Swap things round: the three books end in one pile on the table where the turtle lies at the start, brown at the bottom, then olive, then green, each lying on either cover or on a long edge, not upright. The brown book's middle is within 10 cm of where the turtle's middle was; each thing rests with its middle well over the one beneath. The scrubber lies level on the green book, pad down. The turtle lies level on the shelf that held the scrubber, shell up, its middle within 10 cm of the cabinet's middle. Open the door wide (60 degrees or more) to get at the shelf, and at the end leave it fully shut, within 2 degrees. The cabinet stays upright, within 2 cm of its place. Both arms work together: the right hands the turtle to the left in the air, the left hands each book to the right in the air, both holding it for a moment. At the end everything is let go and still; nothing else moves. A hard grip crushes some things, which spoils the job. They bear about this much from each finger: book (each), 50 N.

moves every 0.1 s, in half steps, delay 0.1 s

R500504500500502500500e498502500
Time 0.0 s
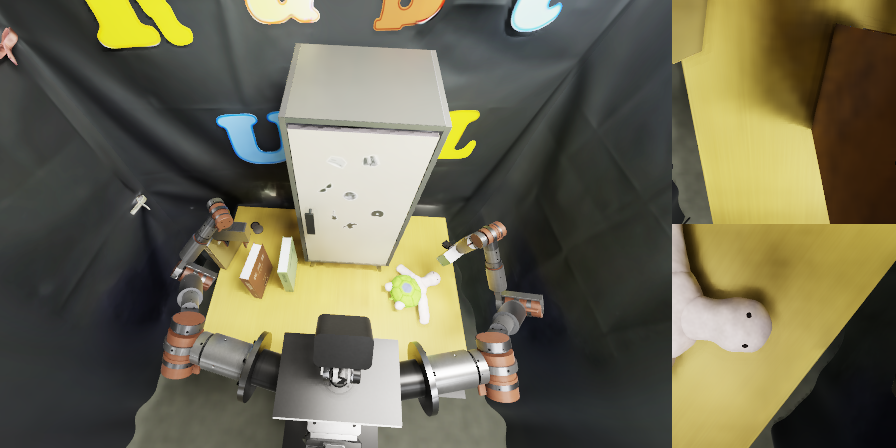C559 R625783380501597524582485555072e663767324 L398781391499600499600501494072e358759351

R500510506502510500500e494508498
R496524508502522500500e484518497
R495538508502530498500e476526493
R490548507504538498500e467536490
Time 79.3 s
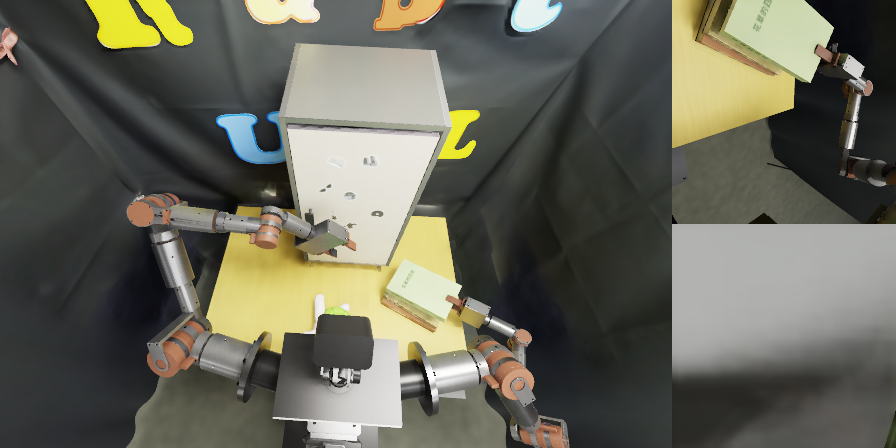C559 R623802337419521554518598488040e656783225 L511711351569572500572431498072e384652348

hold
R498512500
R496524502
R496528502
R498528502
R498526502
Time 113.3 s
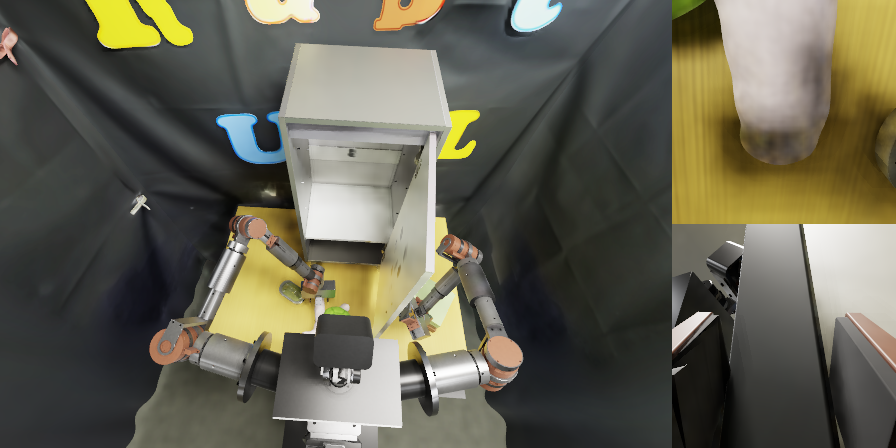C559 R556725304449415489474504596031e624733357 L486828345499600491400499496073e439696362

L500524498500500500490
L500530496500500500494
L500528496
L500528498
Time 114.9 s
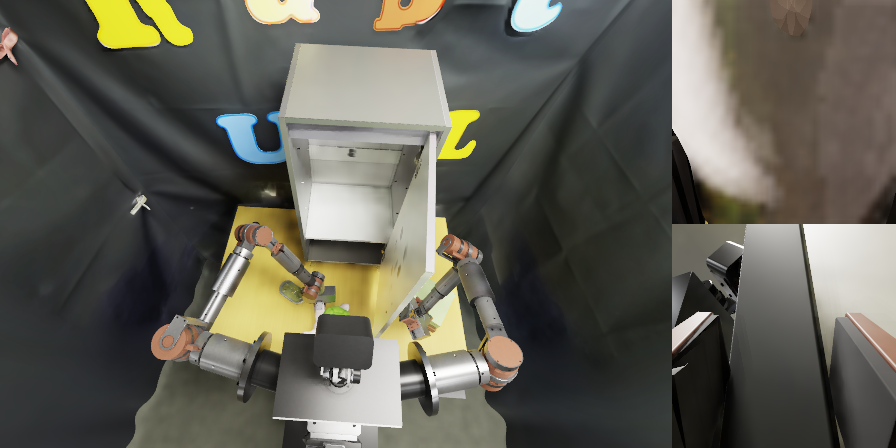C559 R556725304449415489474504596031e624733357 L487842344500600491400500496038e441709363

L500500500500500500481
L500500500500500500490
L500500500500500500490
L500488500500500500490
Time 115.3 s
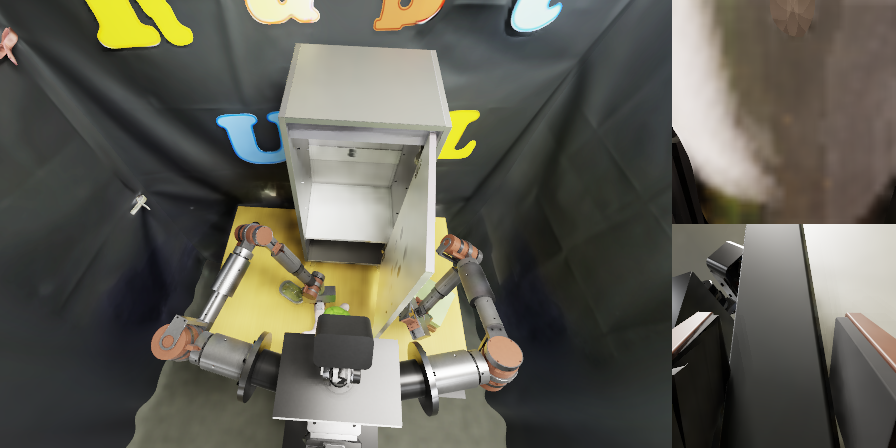C559 R556725304449415489474504596031e624733357 L487842344500600491400500496038e440708363

L500476500
L502472500
L500472500
L500472502e482486507
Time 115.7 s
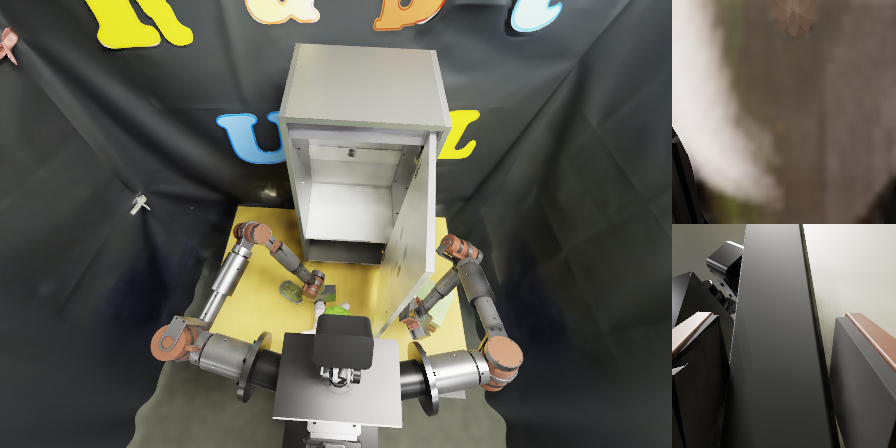C559 R556725304449415489474504596031e624733357 L487837343500600491400500496038e439705363

L502472500e482488507
L502478500
L500488500
hold
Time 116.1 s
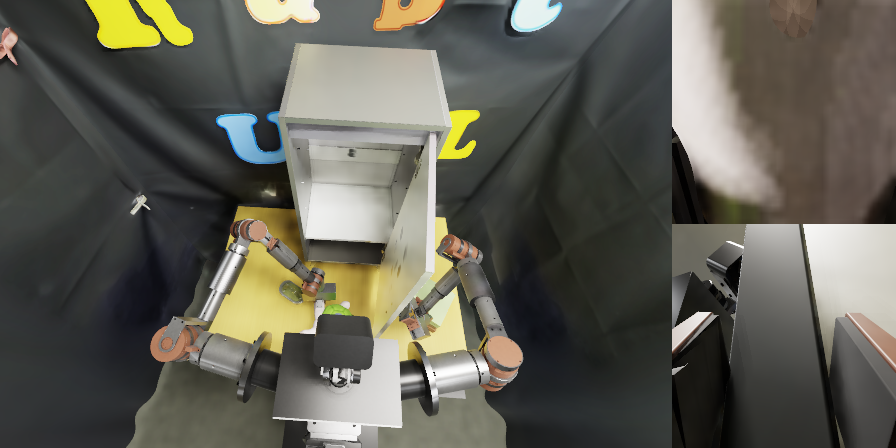C559 R556725304449415489474504596031e624733357 L487833344500600491400500496038e437703364

hold
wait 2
L501488510502494500490e496490500
L500450538506480504490e486460501
L498400568510462505490e474422496
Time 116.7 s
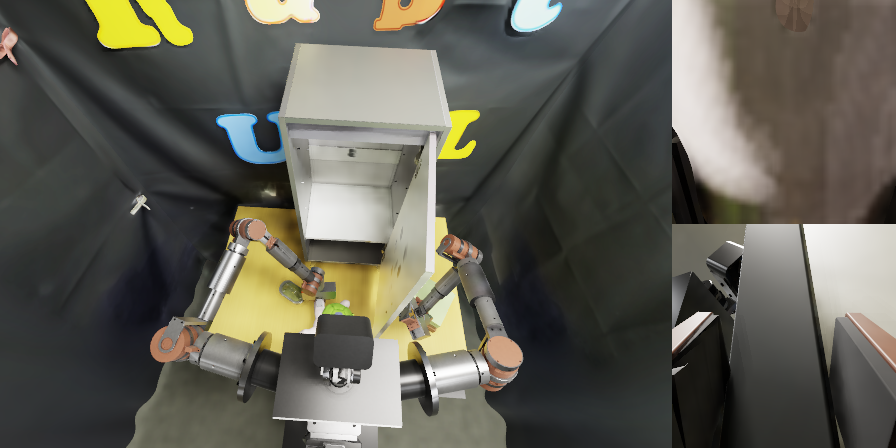C559 R556725304449415489474504596031e624733357 L486828346499600493401498490038e435696364

L497350582514444505490e461386486
L493312577516436505490e450366473
L487280557516432503490e437352456
L482264527516430499490e430350438
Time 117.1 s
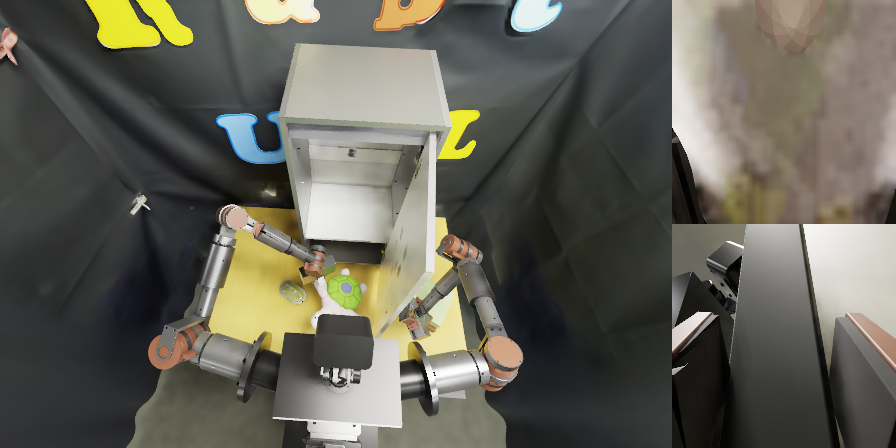C559 R556725304449415489474504596031e624733357 L484790362495600502417497444038e425672358

L473270492514434497490e425360424
L468282462510442495490e425374412
L465308444508452496490e428394410
L466344438506462496490e437418418
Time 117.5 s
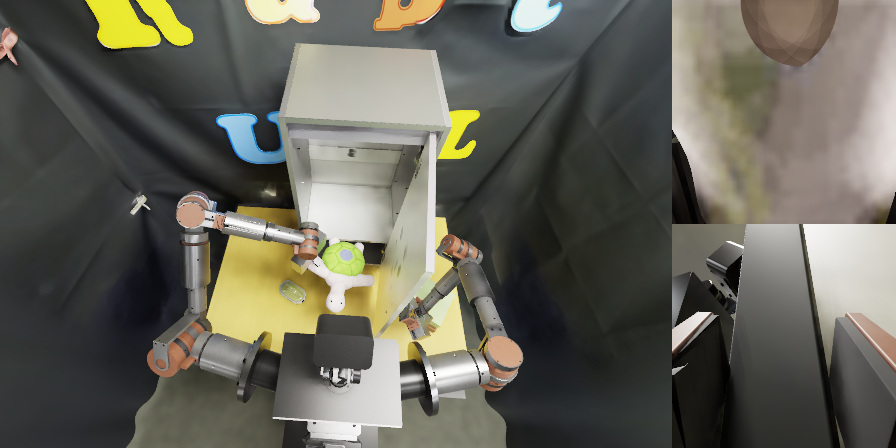C559 R556725304449415489474504596031e624733357 L476744355494600507451503413038e411647343

L473390446504476496490e452446437
L482434465504488498490e471470460
L495476486e491490485
L500496498
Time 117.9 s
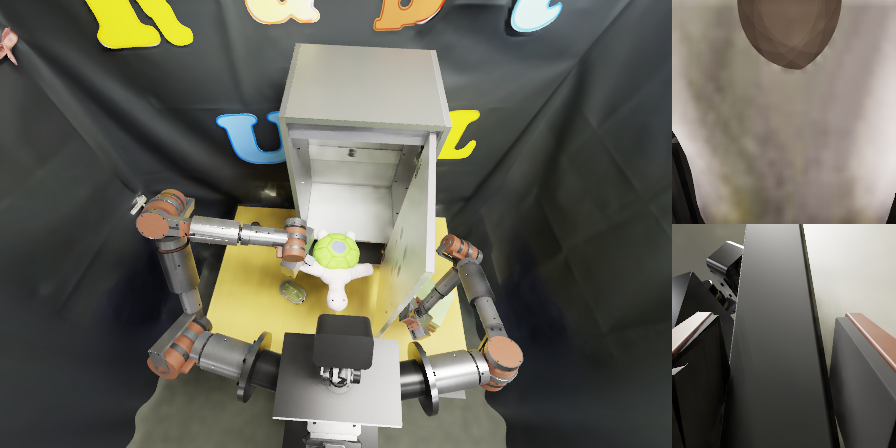C559 R556725304449415489474504596031e624733357 L472729347494600508462505408038e403637333

hold
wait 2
L504500504500496500490e506502502
L517504517496488498490e519506509
L534508534494480496490e533514518
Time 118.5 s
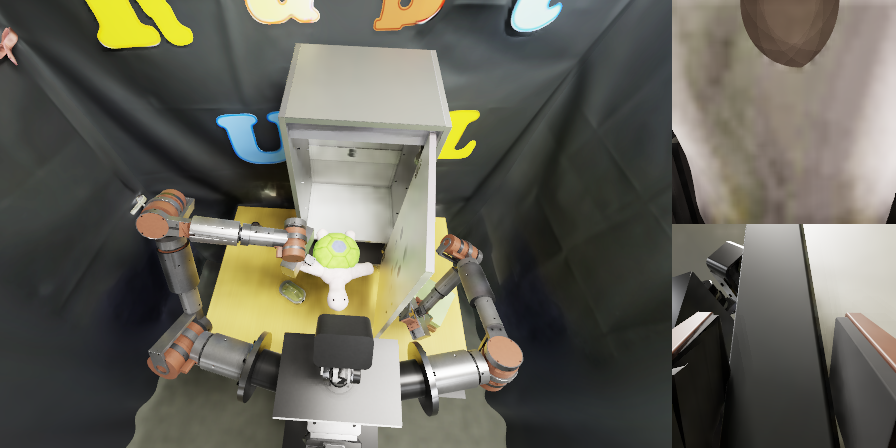C559 R556725304449415489474504596031e624733357 L474729348495600506466504406038e405638334

L547514553494470494490e546522525
L556522569492462495490e558530531
L559528581492458495490e566540534
L560534591494456494490e568546536
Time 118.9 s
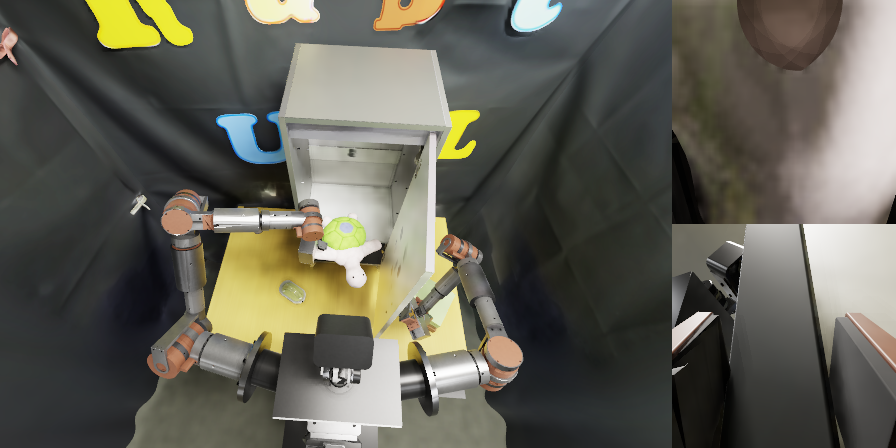C559 R556725304449415489474504596031e624733357 L485732363498600500493500400038e415644339

L558542601494454494490e574554534
L554546601496454494490e574560532
L548544603502454496490e570562528
L542544594504460496490e565562522
